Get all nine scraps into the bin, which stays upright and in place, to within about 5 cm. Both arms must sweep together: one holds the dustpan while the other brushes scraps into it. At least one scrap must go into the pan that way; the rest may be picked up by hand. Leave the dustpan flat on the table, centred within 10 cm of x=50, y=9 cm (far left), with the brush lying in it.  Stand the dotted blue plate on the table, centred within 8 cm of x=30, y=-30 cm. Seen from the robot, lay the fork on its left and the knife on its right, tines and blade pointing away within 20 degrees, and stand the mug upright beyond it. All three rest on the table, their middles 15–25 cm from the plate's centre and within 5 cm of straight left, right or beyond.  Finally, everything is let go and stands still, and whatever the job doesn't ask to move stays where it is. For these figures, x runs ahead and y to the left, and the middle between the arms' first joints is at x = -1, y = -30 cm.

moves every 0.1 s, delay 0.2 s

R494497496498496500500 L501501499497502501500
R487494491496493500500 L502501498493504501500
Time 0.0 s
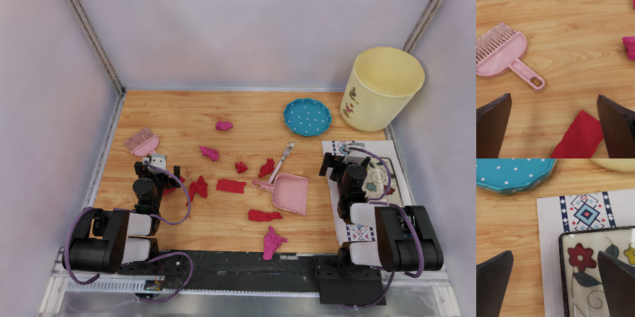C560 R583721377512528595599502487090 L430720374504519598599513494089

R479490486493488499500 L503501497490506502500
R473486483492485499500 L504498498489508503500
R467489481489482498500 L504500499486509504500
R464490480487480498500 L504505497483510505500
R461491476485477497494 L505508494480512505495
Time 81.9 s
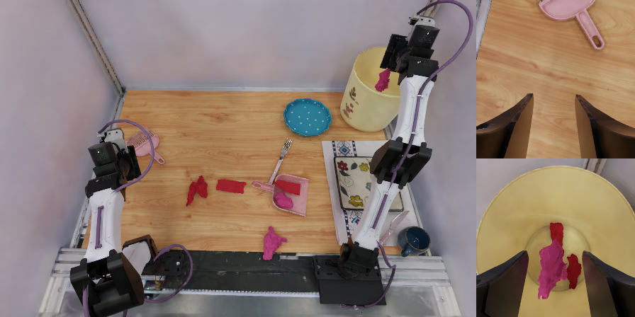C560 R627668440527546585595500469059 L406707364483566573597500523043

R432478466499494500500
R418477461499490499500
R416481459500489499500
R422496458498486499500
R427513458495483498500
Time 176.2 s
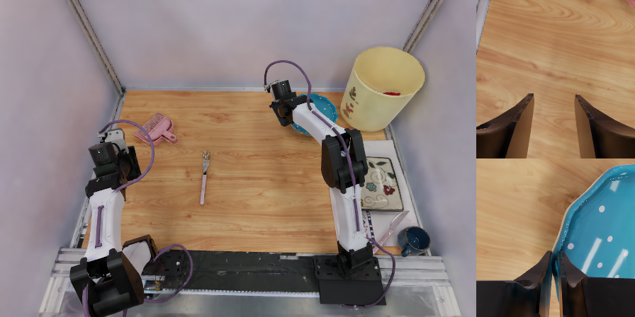C560 R543724422507579561587465535008 L407707364484566573598500522042

R460461433502494502493
R466474431501495501493
R470490428498495499493
R471506426496494498493
R470514426496493497493
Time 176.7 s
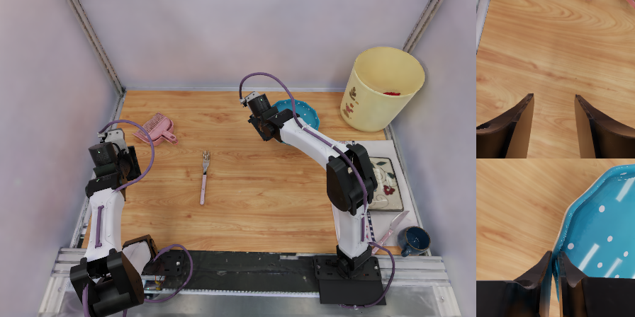C560 R521711399495576565582466547008 L407707364484566573598500522042

R470519428496492498493
R470521431498492499493
R471523437499493500493
R471526441500493500493
R476528449501494500493
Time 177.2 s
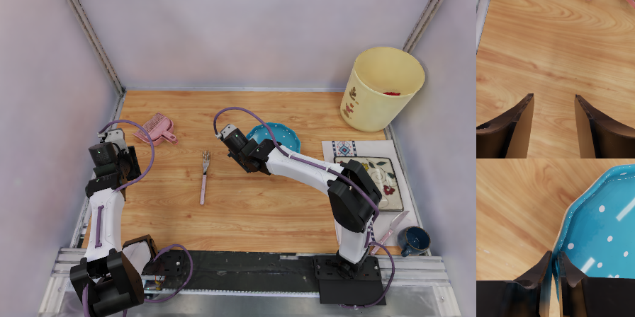C560 R505715374486578561572466560008 L407707364484566573598500522042

R480530455501495500493
R492534472
R502539486
R509539498500505497493
R514540502499506496493
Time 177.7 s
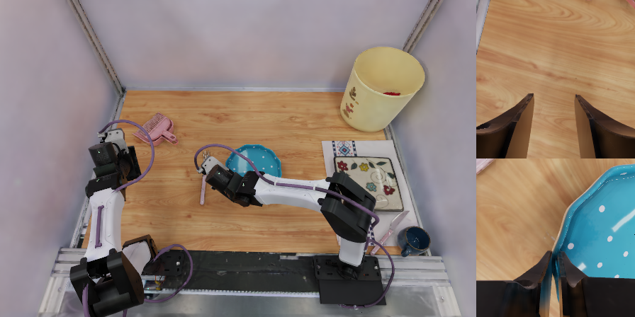C560 R490724352474577558562467571008 L407707364484566573598500522042

R515537501499505495493
R515533500499504495493
R515531500499504495493
R515531500499504495493
R516528500498504494493
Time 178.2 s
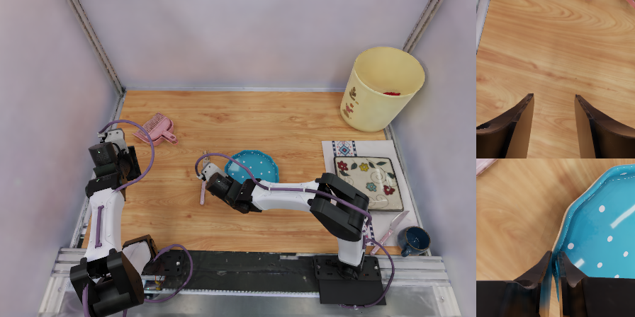C560 R489731352473576559563467570008 L407707364484566573598500522042

R517525499498504494493
R517520499498504494528
R517517498498504494528
R517518497497504494525
R517522492494502494500
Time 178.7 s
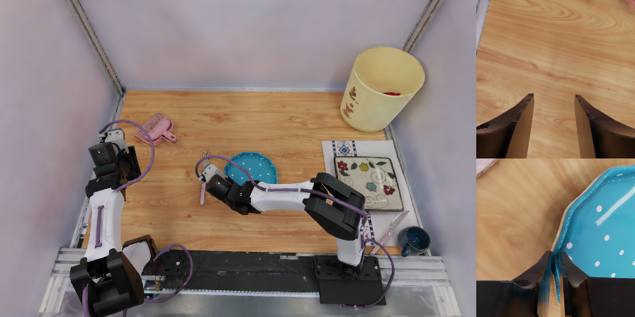C560 R489733353474574562564466569021 L407707364484566573598500522042

R516524490492501494500
R516524488491501494500
R516525487491501494500
R516525487491500494500
R516524488491500494500
